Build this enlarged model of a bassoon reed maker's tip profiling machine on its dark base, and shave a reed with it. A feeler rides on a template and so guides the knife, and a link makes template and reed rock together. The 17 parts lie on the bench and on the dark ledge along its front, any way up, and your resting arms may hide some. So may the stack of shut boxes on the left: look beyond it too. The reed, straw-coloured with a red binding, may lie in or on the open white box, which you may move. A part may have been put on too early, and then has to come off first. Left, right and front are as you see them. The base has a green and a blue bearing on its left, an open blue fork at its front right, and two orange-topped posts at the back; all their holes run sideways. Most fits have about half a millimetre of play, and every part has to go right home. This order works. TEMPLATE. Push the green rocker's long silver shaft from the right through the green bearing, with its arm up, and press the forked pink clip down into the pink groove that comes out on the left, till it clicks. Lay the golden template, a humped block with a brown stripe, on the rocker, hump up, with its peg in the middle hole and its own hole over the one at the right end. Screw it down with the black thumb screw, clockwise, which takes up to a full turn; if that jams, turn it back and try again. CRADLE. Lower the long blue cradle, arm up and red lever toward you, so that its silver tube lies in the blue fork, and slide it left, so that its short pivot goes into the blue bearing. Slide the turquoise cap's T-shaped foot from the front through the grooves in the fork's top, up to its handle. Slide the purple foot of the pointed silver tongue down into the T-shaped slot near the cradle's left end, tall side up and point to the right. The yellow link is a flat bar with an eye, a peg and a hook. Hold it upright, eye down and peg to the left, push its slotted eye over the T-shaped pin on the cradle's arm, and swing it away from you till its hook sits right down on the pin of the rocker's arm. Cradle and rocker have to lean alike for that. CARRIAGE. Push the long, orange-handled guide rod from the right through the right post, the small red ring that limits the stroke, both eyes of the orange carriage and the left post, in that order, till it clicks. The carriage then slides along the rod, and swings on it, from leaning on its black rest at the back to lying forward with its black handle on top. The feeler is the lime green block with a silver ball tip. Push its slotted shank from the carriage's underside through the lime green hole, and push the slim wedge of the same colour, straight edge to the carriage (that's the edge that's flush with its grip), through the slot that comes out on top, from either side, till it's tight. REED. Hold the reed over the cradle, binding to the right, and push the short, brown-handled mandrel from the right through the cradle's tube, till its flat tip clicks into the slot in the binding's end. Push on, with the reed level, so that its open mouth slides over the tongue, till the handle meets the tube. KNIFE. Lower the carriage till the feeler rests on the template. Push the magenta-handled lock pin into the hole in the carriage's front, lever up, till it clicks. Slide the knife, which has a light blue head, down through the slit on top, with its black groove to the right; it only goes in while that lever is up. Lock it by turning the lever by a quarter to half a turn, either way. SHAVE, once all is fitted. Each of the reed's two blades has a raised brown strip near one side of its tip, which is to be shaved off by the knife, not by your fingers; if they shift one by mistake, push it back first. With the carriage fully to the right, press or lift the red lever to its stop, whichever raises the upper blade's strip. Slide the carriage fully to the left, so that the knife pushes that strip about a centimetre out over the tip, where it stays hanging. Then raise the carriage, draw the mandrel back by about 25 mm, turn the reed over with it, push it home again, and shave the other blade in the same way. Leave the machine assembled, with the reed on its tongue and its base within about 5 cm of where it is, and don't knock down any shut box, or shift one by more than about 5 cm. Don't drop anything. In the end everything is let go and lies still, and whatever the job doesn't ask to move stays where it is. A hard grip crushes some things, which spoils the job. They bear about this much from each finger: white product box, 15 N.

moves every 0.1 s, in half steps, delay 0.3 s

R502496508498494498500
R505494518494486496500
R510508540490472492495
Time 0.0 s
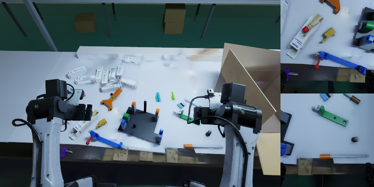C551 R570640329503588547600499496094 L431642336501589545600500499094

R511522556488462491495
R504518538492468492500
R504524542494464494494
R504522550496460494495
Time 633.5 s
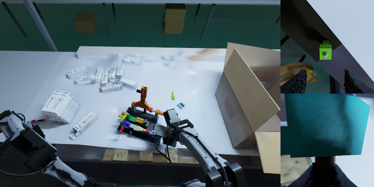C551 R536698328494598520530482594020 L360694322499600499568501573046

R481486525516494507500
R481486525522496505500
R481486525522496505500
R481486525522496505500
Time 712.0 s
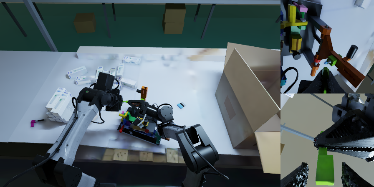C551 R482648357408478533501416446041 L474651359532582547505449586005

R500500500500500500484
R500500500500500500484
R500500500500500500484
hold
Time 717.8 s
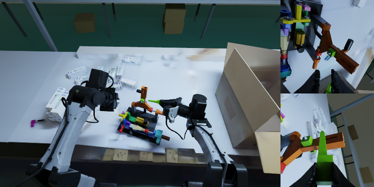C551 R524652360418519554513413548017 L470642353532582547505449586016

R503524486445496525490
R501516486455494522490
R501508486461494520490
R501506488463494520490
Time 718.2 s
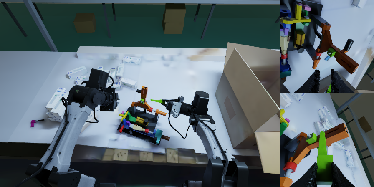C551 R526654361418524552521428566017 L470642353532582547505449586016

R501508488463494520490
R499506486467494520490
R497500482475494517490
R497494478483492517490
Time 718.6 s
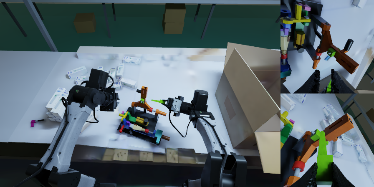C551 R527657363418528549525439575017 L470642353532582547505449586016

R497490478487492515490
R497490478489492515490
R497490478489492513490
R495490482490494510490
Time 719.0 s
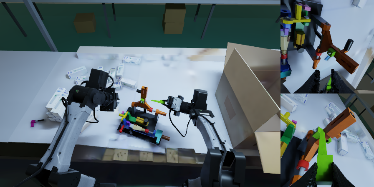C551 R527658363417529548527446579017 L470642353532582547505449586016

R495492486494494508490
R496492490498496506490
R498494494
R500496498
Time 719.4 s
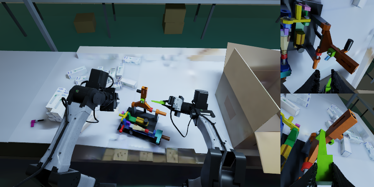C551 R527658362415528545528450582017 L470642353532582547505449586016

hold
R501510512486502503490
R501522524470502507490
R502534534459502512490
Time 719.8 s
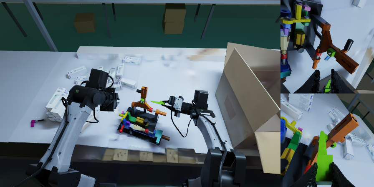C551 R527657361414526543527452583017 L470642353532582547505449586016

R502550536449502515490
R499556530443504515490
R497554528443504515490
R495550524445504515490
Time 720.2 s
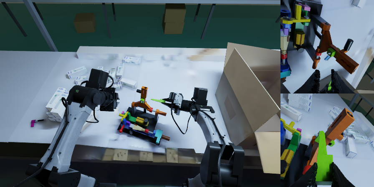C551 R527659365413528541530463588017 L470642353532582547505448586016

R491552522445502515490
R489552521447502515490
R487548517451502512490
R488538509462502510490
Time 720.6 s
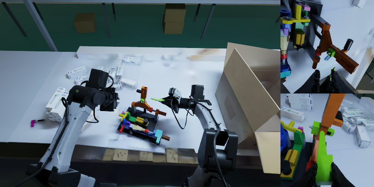C551 R528666371412532536534488593017 L470642353532582547505448586016

R480526503472500507490
R472518501482498505490
R468516504486498503490
R472516503492496502490
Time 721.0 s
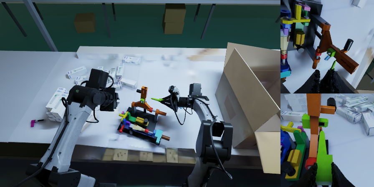C551 R528672374411534532537509593017 L470642353532582547505448586016

R478516507
R481514511
R480514509
R480512509
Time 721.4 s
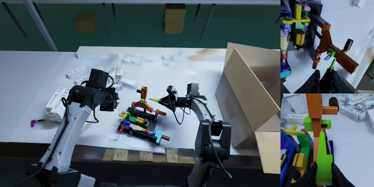C551 R525672374411534529536516592017 L470642353532582547505448586016

R482514509
R484514509
R484516509
R484516507
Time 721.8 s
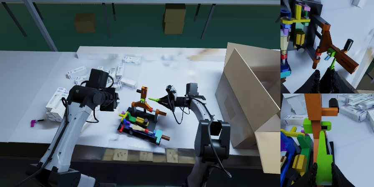C551 R524672374410533529536517592017 L470642353532582547505448586016

R484516507
R486518507
R484518507
R484518507
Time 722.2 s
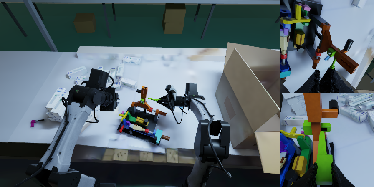C551 R524672374410533529536517592017 L470642353532582547505448586016

R486520507
R488520507
R488520507
R490520506
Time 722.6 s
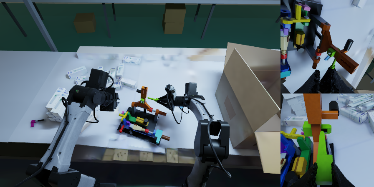C551 R523672375410533529536517592017 L470642353532582547505448586016

R490520506
R492518504
R494512502
R498506502
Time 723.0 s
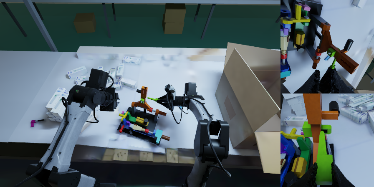C551 R522672375410533529535517592017 L470642353532582547505448586016

R502506502
R502506500
R502506500
R502504498
